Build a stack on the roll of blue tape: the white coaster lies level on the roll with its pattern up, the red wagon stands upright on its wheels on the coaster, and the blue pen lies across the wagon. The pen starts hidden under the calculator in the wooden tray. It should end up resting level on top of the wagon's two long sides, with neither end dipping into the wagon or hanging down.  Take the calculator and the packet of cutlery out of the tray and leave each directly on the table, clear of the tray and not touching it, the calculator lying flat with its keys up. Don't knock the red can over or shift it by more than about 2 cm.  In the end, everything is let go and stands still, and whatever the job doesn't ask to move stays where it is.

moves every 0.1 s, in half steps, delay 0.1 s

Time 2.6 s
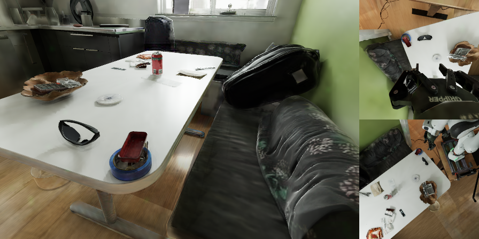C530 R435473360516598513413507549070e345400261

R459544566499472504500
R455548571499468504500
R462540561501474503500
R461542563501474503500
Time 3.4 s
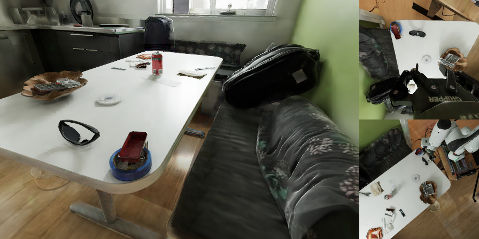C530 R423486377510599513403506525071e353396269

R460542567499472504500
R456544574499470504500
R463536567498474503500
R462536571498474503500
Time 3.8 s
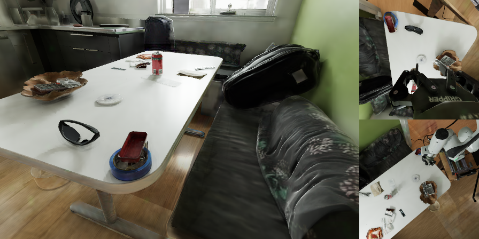C530 R416494386507599512401506511071e358395276

R462536576498472503500
R458540582498470503500
R465534571499474504500
R464536572498474503500
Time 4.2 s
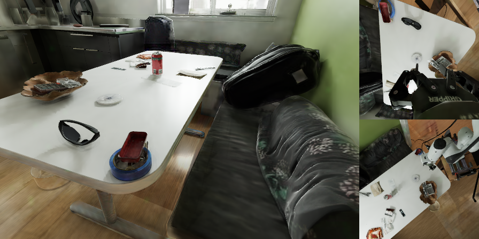C530 R410500394505599511400505498071e362394284

R464538577498472503500
R458542582498470503500
R463536574499474504500
R462538576497474505500
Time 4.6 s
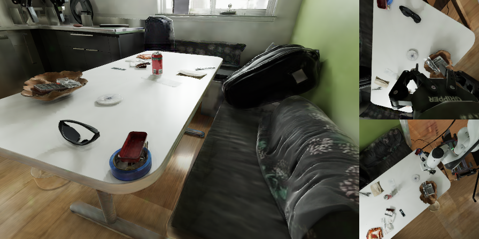C530 R405506402503599510401505487071e365394292

R463540578497474505500
R458542585498470503500
R463536574498476503500
R462540576498474503500
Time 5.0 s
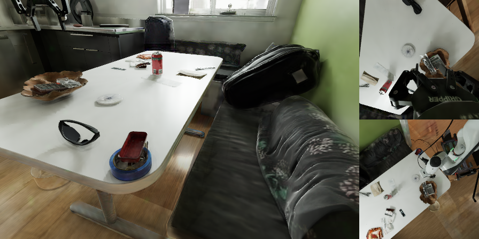C530 R399512410501600507403503474071e367396301

R462544576498472503500
R460548582499470502500
R467540572499474502500
R467544572497474501500
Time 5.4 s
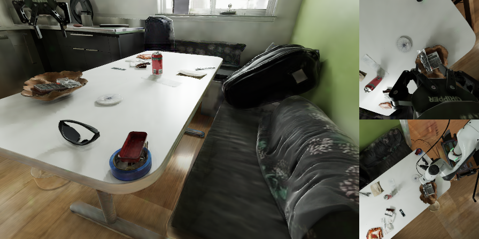C530 R392520420499600505408501461071e370399312

R468548574498472499500
R466552581497470498500
R474546569497474498500
R474554569497472498500
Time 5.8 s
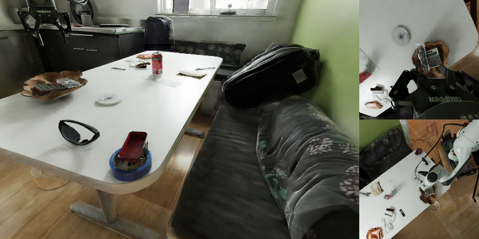C530 R386526427498600504413500451071e372403321

R475560567498470496500
R475564567498468496500
R479556561499474497500
R487556549499478497500
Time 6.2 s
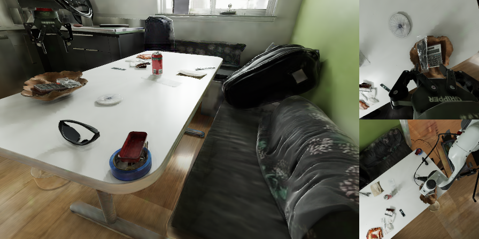C530 R382535434498600501420499440071e373408330

R496552538499480497500
R502546530499482497500
R502540526499484497500
R502532523501486498500
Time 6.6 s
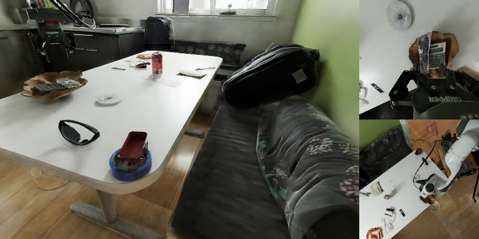C530 R381543436499600500424499434071e374412336

R501526520501488498500
R501522520501490498500
R502518518502490497500
R502518518502492497500
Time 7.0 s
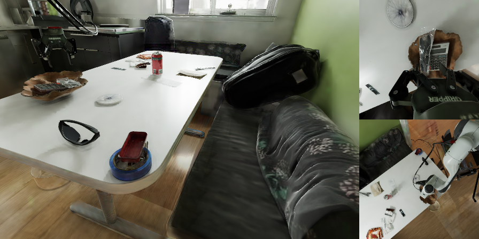C530 R380547437499600499427498432071e375415339

R501518517502492497500
R501514517501492498500
R502508516501492498500
R502502516501494498500
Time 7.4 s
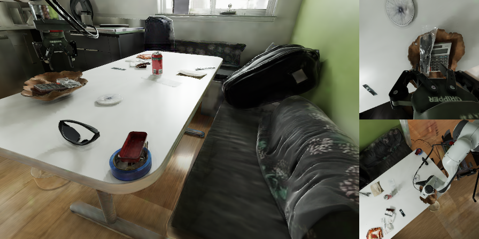C530 R380549437499600499428498430071e375416340

R503498514
R503498514
R504498512
R502498511
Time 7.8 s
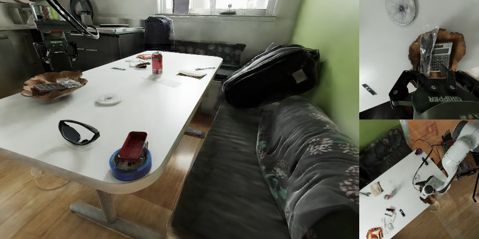C530 R380549439499600499429499429071e375417341

R501500506
hold
hold
hold
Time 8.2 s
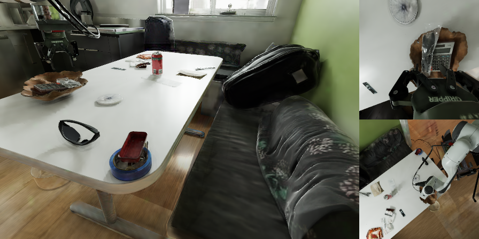C530 R380549439500600499430499429071e376417341

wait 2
R506524492
R509544487500502500500
R511560483
R512550486
R511548488
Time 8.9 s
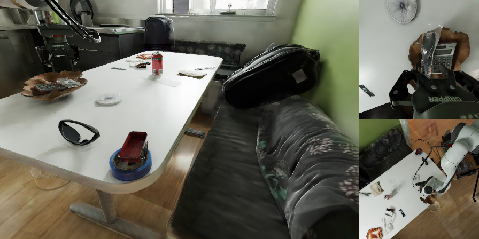C530 R381555438499600498430498429071e376419343

R508538491
R507532493
R506528494
R506526494
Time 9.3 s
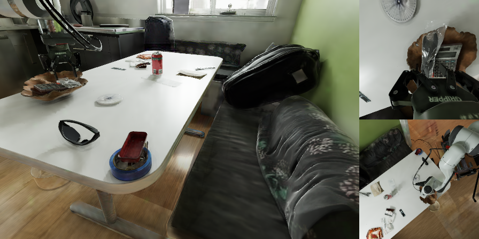C530 R381561437499600498430498429071e377422346

R505524496
R505522496
R507522497
R507518497
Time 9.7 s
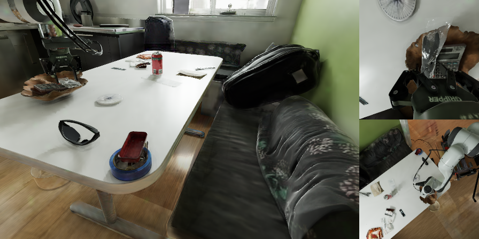C530 R381564437499600498430498428071e377424347

R506512499
R506508499504504498500
R507502500504504498500
R507502500504504498500
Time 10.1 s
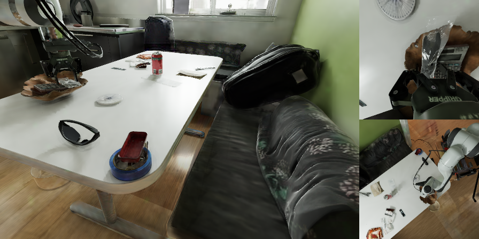C530 R381565437499600499430498428071e378424347

R506500499
R504500498
R503502495
R502502494
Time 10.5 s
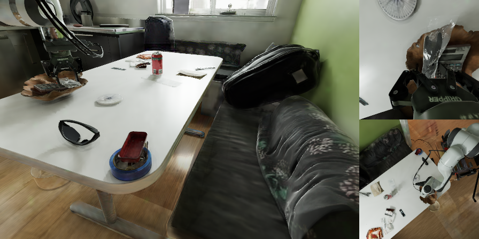C530 R382565438499600500430500429071e378424347

R500502493
R499498494
R499496497
R499496497
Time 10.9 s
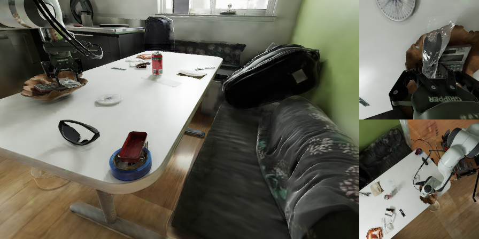C530 R382566437500600500429500430071e377424347

R501494498
R501494498
R501494498500500500460
R501494498500500500460
R499494497500500500460
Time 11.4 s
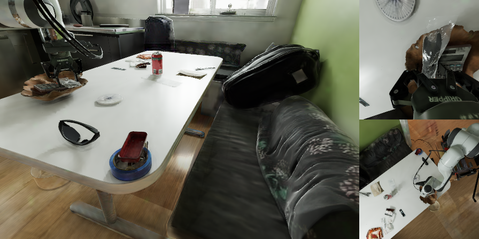C530 R382566437500600500429500430053e377424347

R499496497500500500460
R499498497499500502460
R499500497497500501462
R499500497497500501466
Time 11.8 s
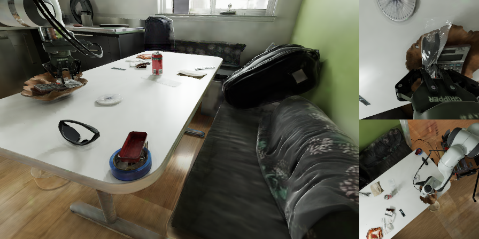C530 R382565437500600500429500430035e377424347

R499500497497500501466
R501456498499504502466
R503410502501508503490
R524386528504518505490
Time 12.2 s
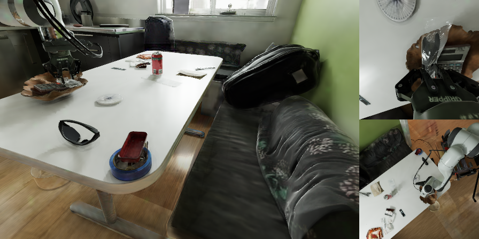C530 R382563438500600501428501430035e377422346

R543378550504524508490
R554412567505526511490
R557450576504526512490
R555486584504524512490
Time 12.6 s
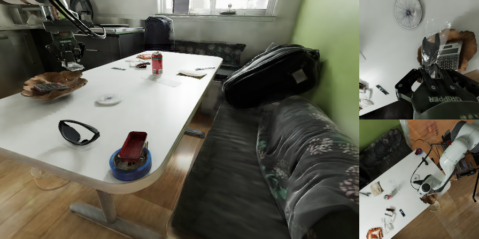C530 R391546445500600505421503439035e378418342

R534508568502516511490
R534520575502516511490
R537522582502518511490
R546518593502520511490
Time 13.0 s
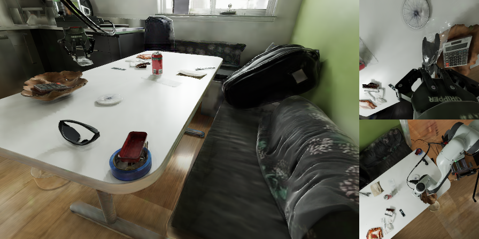C530 R397545452499600508416503446035e381422344

R537516578502516511490
R542524581503516509490
R545530585505518511490
R552534592505520511490
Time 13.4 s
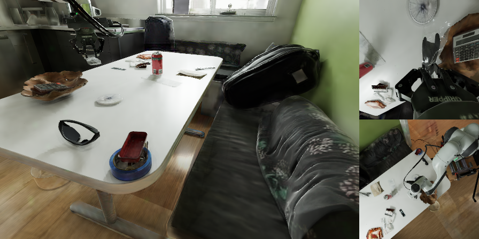C530 R404545461498599510412503452035e384429349

R550556588505522511490
R544578582505522511490
R538594573507522512490
R523602559507522512490
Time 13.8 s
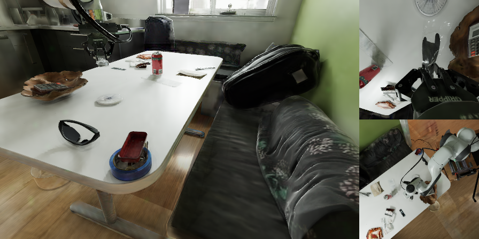C530 R411551470497599513408502461035e387439354

R517598547508520510490
R510586540510518507490
R507572533508514506490
R505558529508512506490
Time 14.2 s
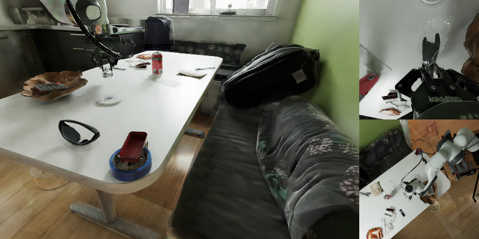C530 R413564472496599515405501469035e388448358

R504542527507510504490
R504536527507508504490
R503534524507506504490
R502534523505504503490
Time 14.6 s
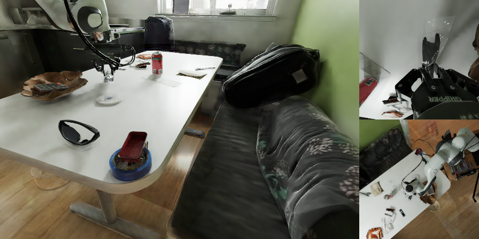C530 R413567473496599516404501472035e389451359

R503536521505504503490
R503538521505504503490
R503538521505504503490
R503534521505504503490
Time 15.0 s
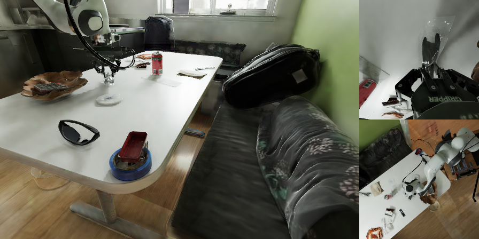C530 R413570473496599516404501472035e389453359

R503526521505504503490
R501522520505504503490
R501518520505502503490
R501518520505502503490
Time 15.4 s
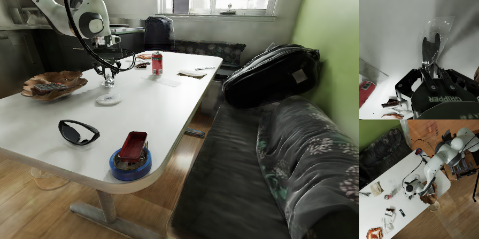C530 R413571473496599516404501472035e389454360

R501518520505502503490
R501516517
R501514513
R502508508
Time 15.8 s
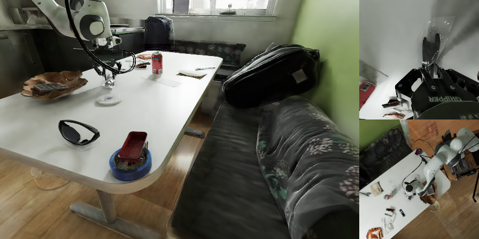C530 R413573475495598518403500474035e389456360

R502500504
hold
R501500496
R501498496
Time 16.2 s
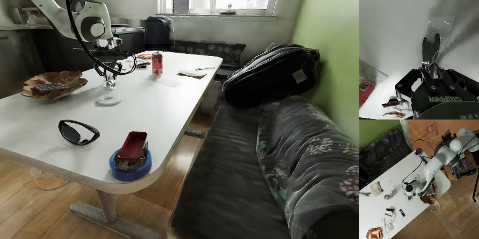C530 R414573476495598519404500474035e389458361

R499498494
R499498494
R499498494
R499498494
R499498494
R499498494
R499498494498500499515
R499498494498500499515
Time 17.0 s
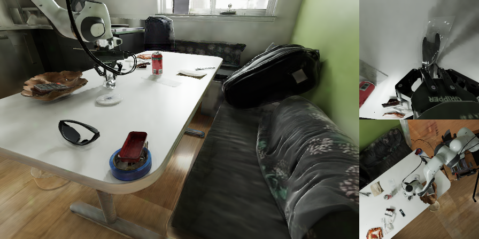C530 R414573476495598519404500473035e389458361

R499498494498500499515
R499496494500500500508
R499452494496504502500
R497408493495508504500
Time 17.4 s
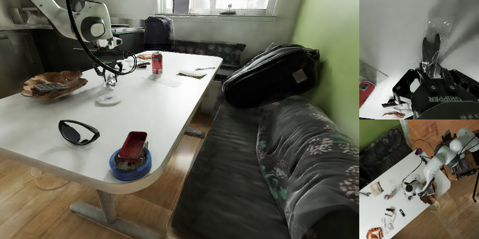C530 R414573476495598519404500473050e389456360

R489380476489520512500
R481368456483534518500
R469394427480540523500
R463426408480542523500
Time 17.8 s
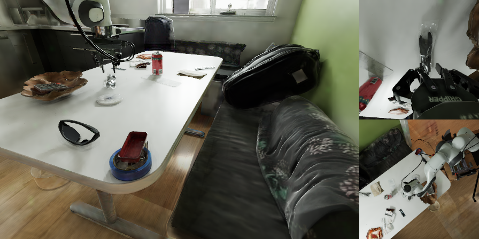C530 R412557475490598515402493484049e388448358

R466458410482534519500
R461480402484534521500
R458488398483536522500
R460490409487532520500
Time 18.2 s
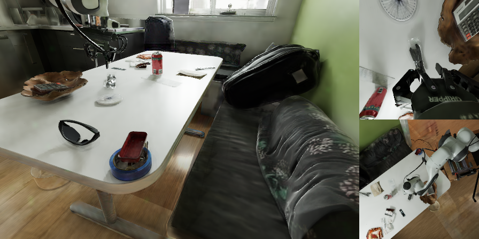C530 R408553463483598510402483501049e388437353

R456486406488532521500
R452484406490534522500
R458482419492532519500
R457482416494534520500
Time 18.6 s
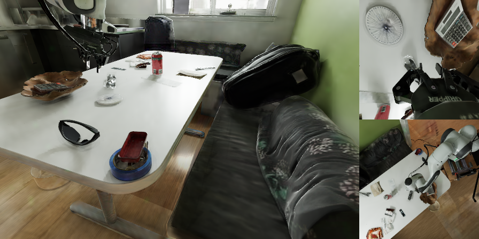C530 R402553451473596506405472517049e388430348

R455484415496536521500
R460484426497534519500
R461484421497534519500
R459484417498536521500
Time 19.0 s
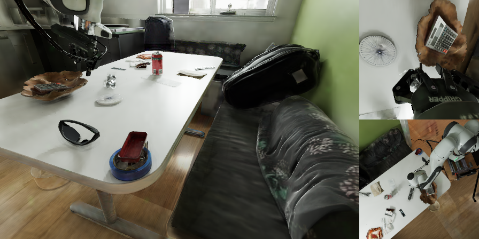C530 R396553438462592508414462534049e389422342

R464484428499532516500
R463484422501532517500
R464482428502530516500
R466482432502528516500
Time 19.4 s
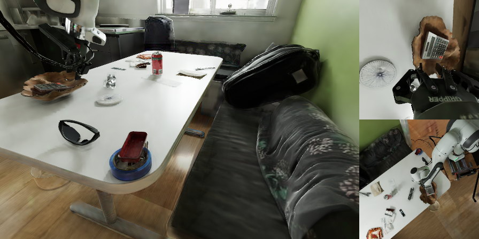C530 R391553429455588513424454547049e389417336

R477484451503520509500
R482486459503516507500
R483488467504514505500
R484490473504512505500
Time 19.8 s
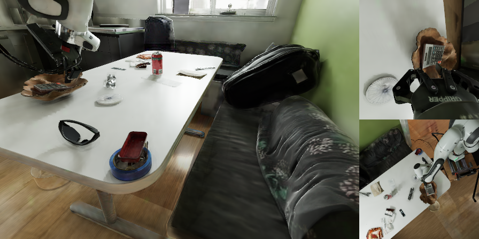C530 R388553421451585517432450554049e389413332

R487492477505510503500
R489492483506508502500
R492490487504508501500
R492490490504508501500
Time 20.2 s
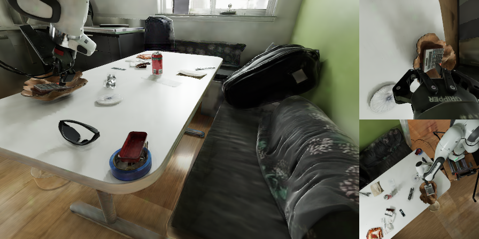C530 R386554416449584520437448557049e389412330

R492488490504506501500
R494488491504506501500
R495488497504504501500
R499486502
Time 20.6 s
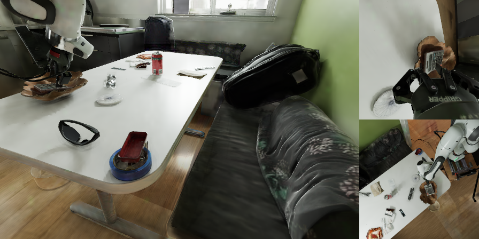C530 R384555414448583521440447559049e389411329

R500486507
R501486510
R501486510
R501486510
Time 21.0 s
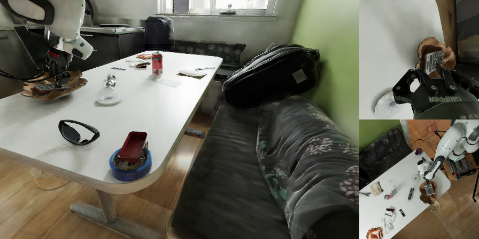C530 R384554414448582522440446559049e389411329

R502488508
R501490506
R502496501
hold
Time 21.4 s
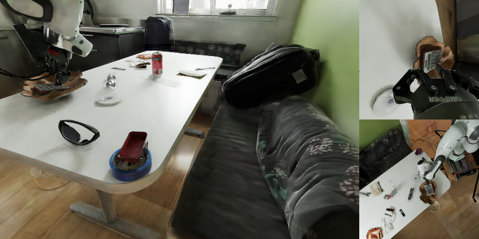C530 R385552415449583523439446558049e388410328

hold
hold
hold
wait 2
R492518504500500500480
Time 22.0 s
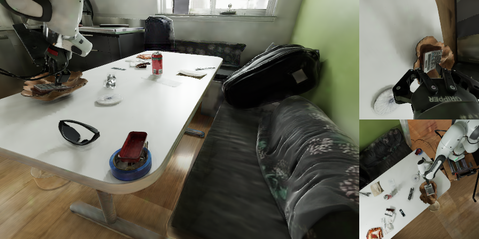C530 R385553414449583523439446558049e388410328

R486532507500500500480
R481542507500500500483
R480548508500498500493
R482548509
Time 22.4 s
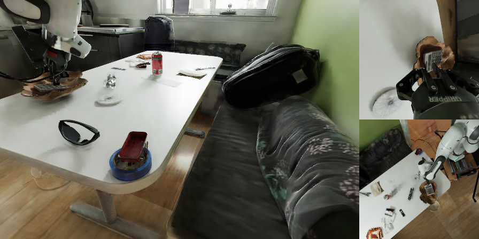C530 R383555414449583524439446558029e389411329

R486542510
R489534512
R489530517
R490528519
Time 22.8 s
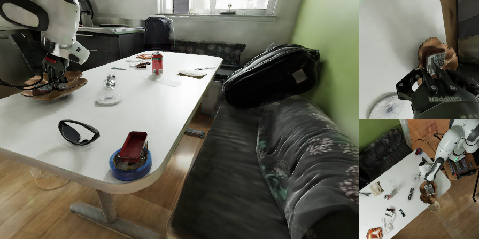C530 R381560413449583523439446558029e390413331

R488528521
R488528521
R492524519
R497520519
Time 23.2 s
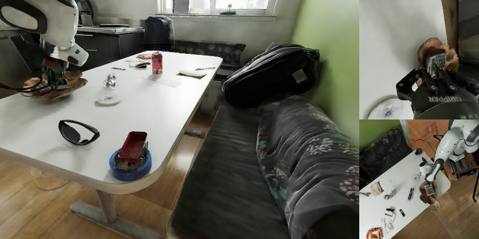C530 R380561414449583523439446558029e390414332

R500516519
R500516519
R500514519
R501514517
